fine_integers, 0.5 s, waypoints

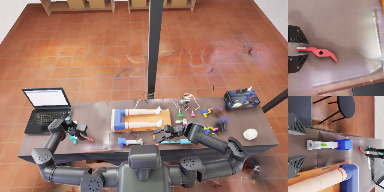R 295 -93 136, 0 76 -65, 100 0 0, 46. L 356 491 29, -4 -17 -98, -98 18 0, 22. Camera -82 -1 1339, 53 -2 -84, -4 -100 0
29506,-9297,13587,-17045,-17053,-7850,4644,35632,49059,2871,19166,-23052,1679,2174

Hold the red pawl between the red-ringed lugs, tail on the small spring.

29515,-9312,13575,-17047,-17055,-7848,4736,35553,48894,1562,19182,-23028,1650,2036
